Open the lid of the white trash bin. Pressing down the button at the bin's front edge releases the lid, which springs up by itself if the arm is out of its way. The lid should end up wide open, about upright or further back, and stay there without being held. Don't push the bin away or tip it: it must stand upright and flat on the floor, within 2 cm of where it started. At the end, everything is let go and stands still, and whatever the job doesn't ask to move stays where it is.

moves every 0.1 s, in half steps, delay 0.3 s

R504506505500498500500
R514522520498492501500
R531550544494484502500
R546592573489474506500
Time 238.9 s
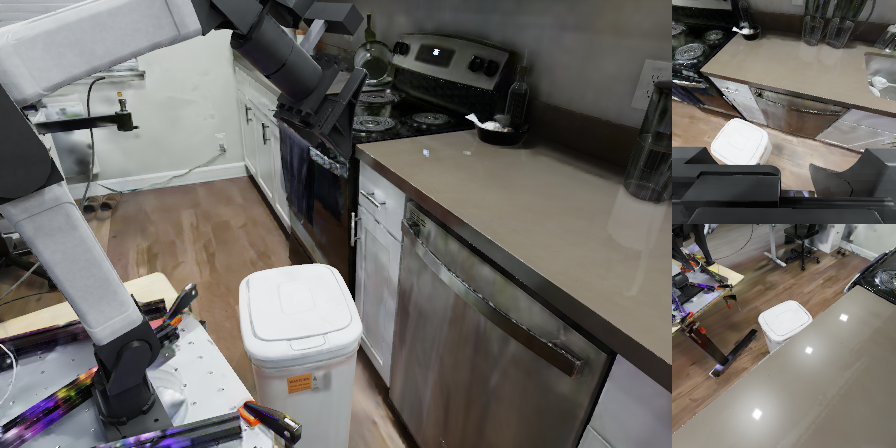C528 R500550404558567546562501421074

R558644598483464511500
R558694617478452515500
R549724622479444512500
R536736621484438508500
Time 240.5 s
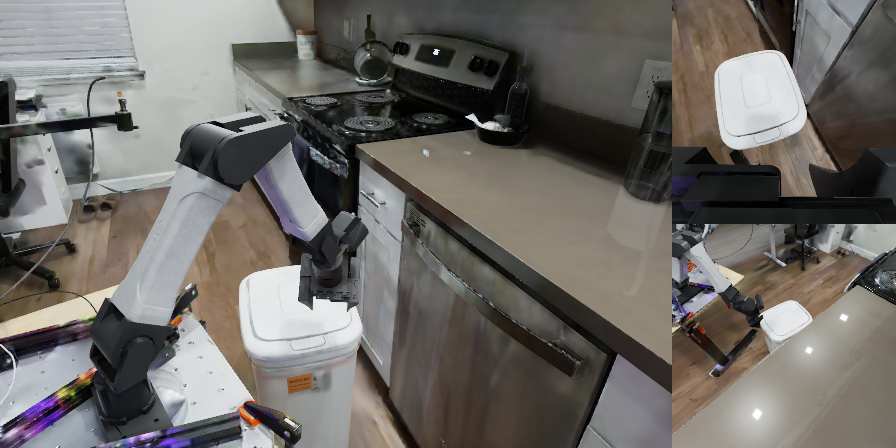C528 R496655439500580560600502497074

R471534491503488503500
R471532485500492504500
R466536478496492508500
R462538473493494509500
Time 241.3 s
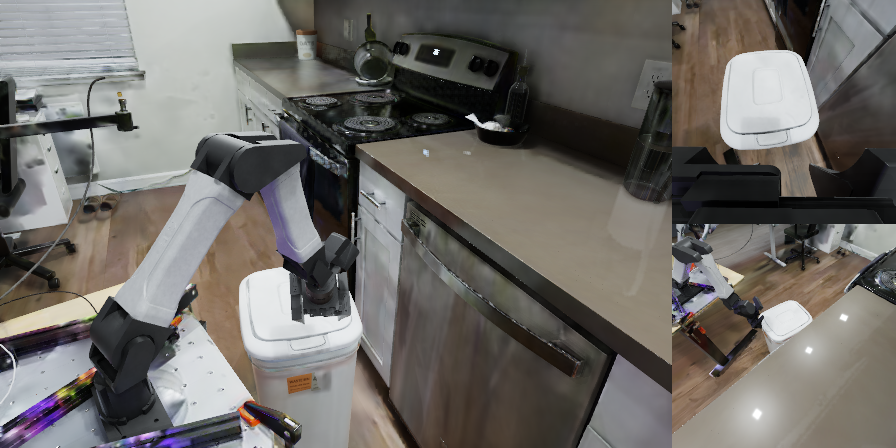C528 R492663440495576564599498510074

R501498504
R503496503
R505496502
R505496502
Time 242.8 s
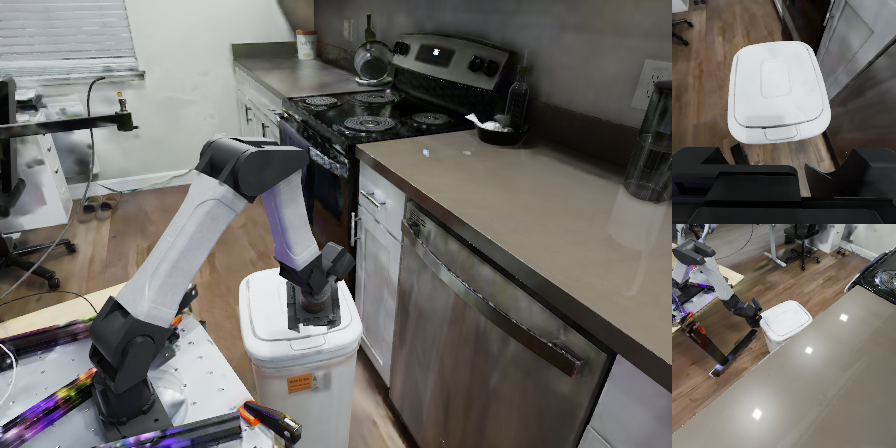C528 R488666438491577563599501512050

R485576552496508500500
R499552532499510496500
R507550525499510496500
R511550519500510496500
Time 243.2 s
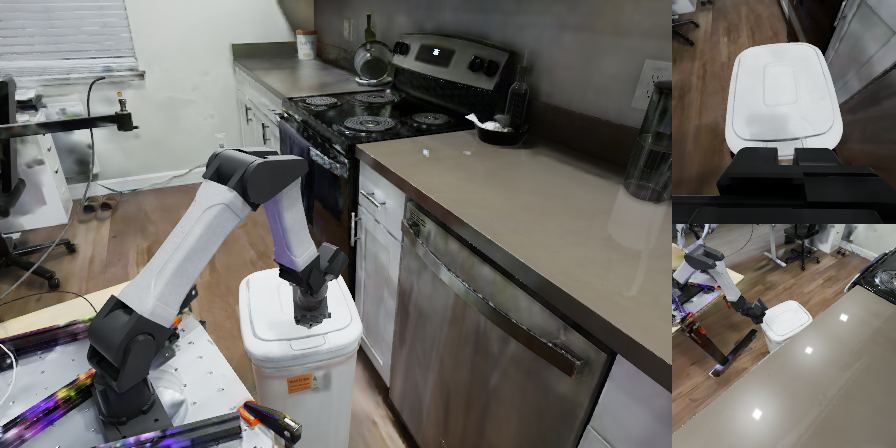C528 R484674447487577562599503516000

R513552519500510494500
R509552507498510494500
R504544500499508496500
R508540504500506496500
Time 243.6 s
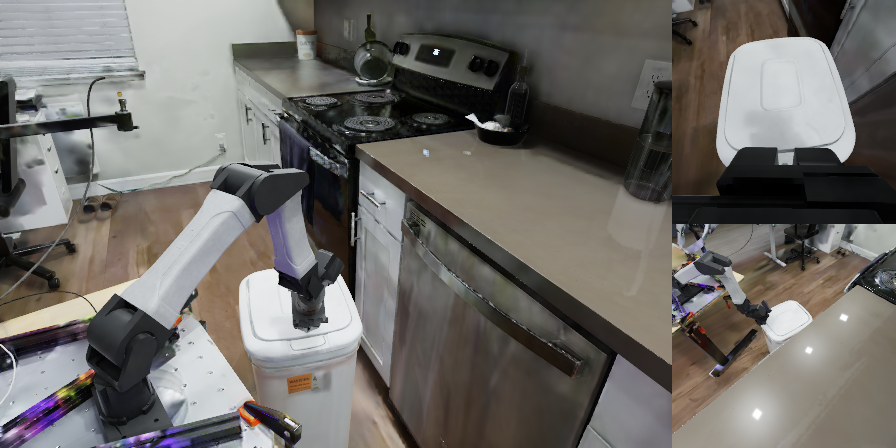C528 R483681452487577562599504515000

R510536503500506496500
R510534503500506496500
R509530501500506496500
R508530499500506496500
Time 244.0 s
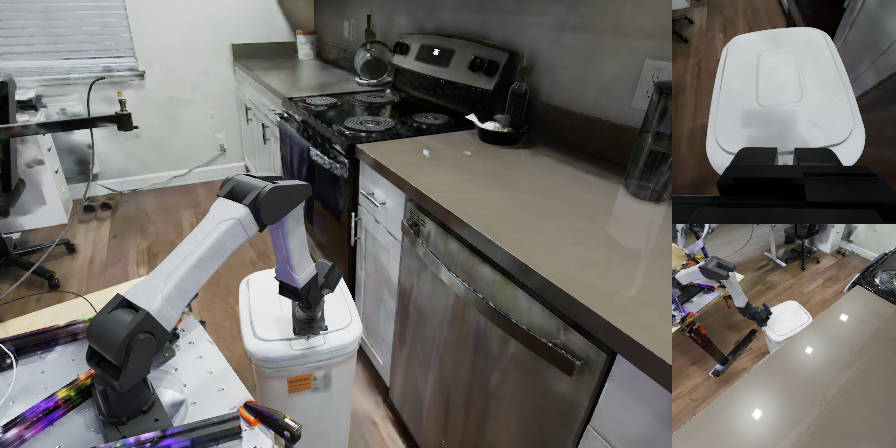C528 R483687452488578562599504515000

R508524499500506496500
R508522499500506496500
R508498499500506496500
R508478499500506496500
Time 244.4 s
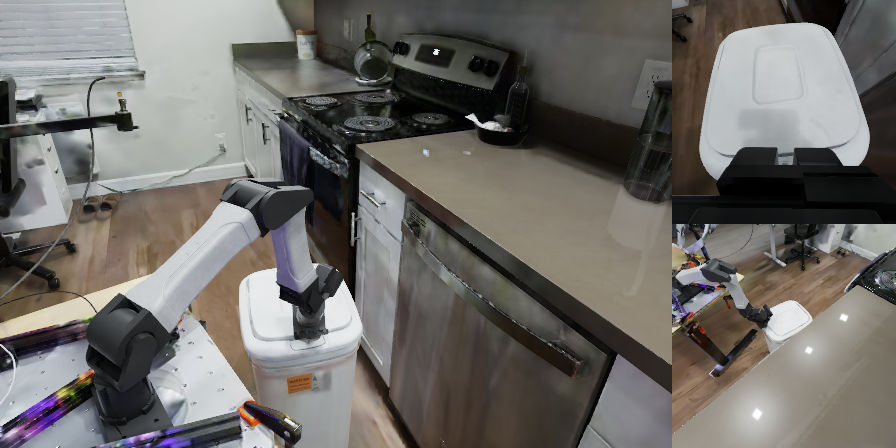C528 R483690453488578562599504515000

R507450491500506496540
R507422485500506496540
R512394468500506496540
R520374463502504493540
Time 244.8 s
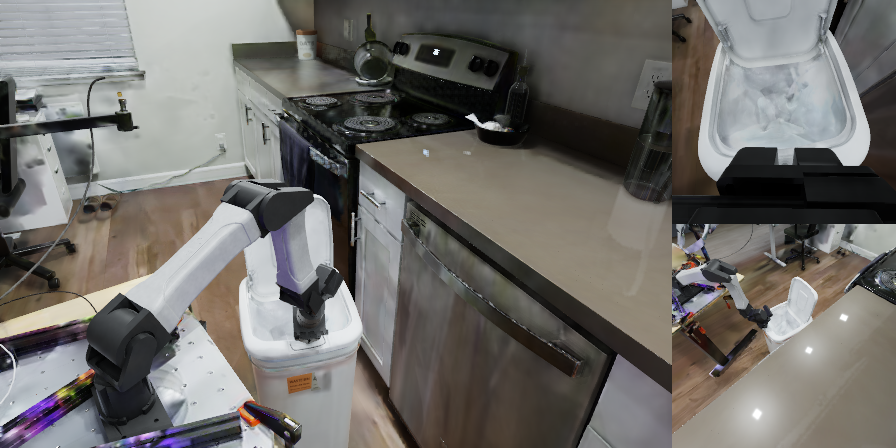C528 R483690453488578562599504514004

R526376450500504496527
R524388438499504496516
R513414436
R497436435494498502500
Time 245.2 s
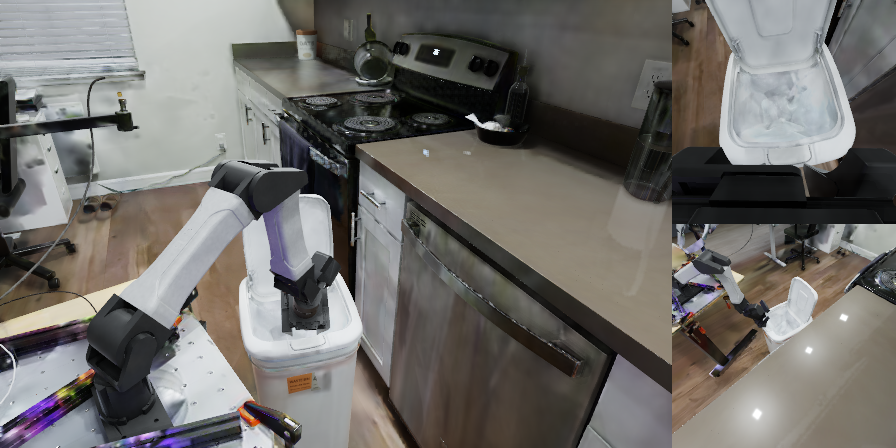C528 R483677449490577563599503513066

R488458449495496504500
R485468461496496506500
R486476473498496505500
R489478481
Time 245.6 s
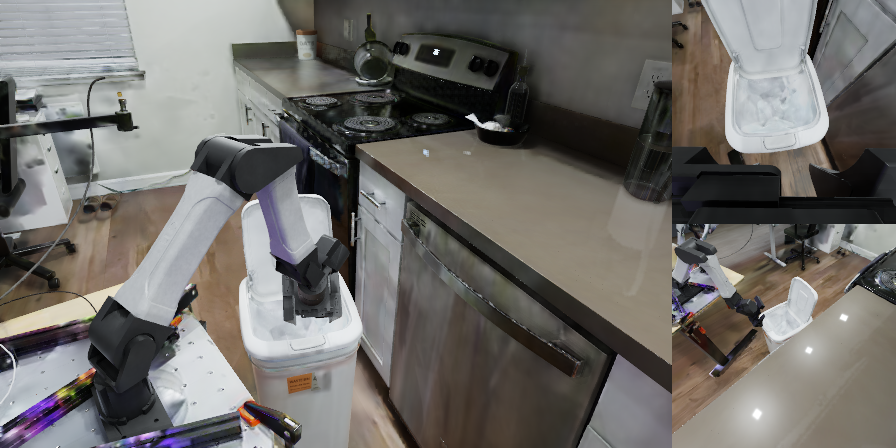C528 R487665442494577563599500510074

R490478484
R491478486
R491478488
R491478488
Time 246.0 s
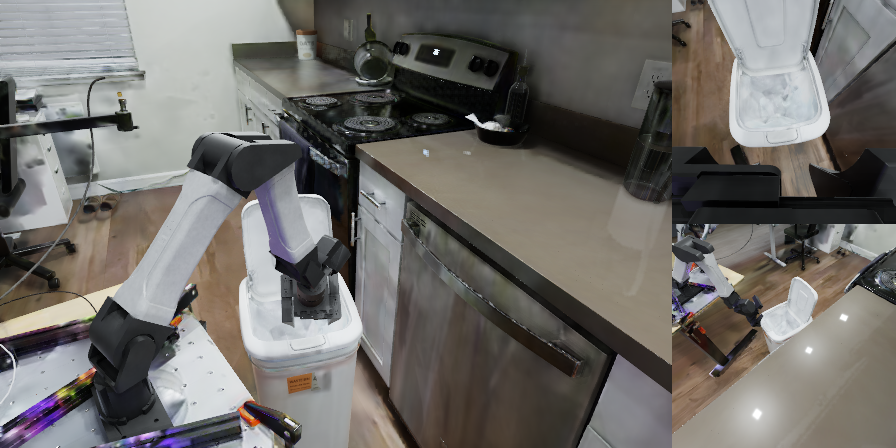C528 R487664439493578562599501511074

R495480491
R496488495
R496498495
R496504495
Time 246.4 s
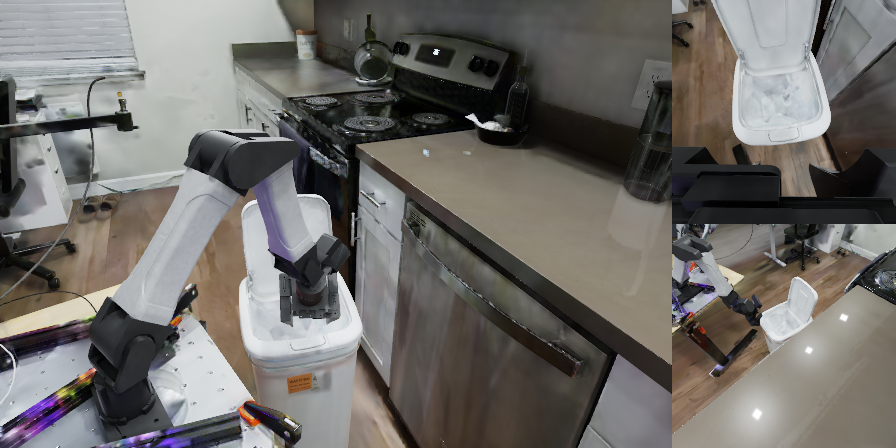C528 R486662438492578562599501512074

R497504497
hold
hold
hold
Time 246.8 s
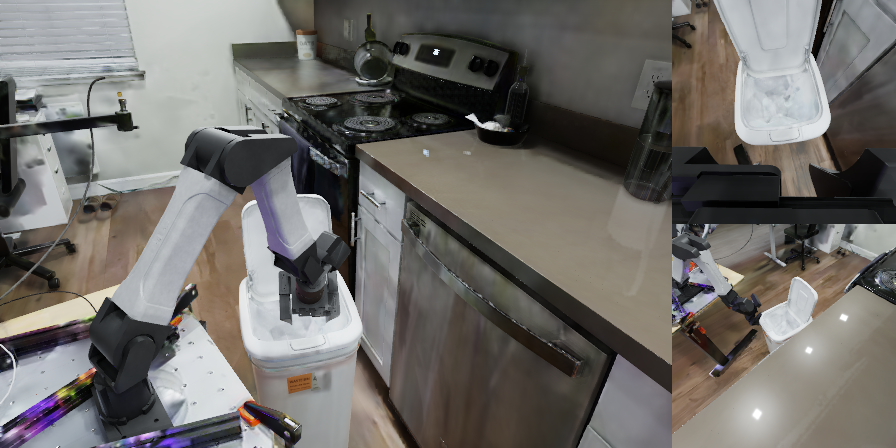C528 R486661438491578562599502512074

hold
hold
hold
hold
